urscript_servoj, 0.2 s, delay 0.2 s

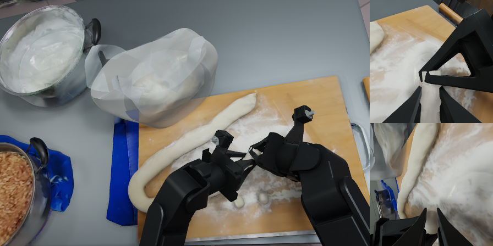R joints -44 -3 37 -63 -76 -33 55, 555 97 68, 24 73 -64, -6 -65 -76, 13. L joints 22 -8 -5 83 33 -22 -58, 535 109 60, 60 -57 -57, -52 -81 26, 20. Camera 358 17 747, 31 33 -89, 23 -94 -27
servoj([-0.7610, -0.0467, 0.6384, -1.1035, -1.3306, -0.5788, 0.9636]) # right
rq_move(222) # right
servoj([0.3825, -0.1359, -0.0926, 1.4452, 0.5688, -0.3873, -1.0184]) # left
rq_move(204) # left

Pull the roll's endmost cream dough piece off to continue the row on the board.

servoj([-0.7667, -0.0302, 0.6674, -1.0986, -1.3129, -0.4928, 0.9682]) # right
rq_move(226) # right
rq_move(207) # left
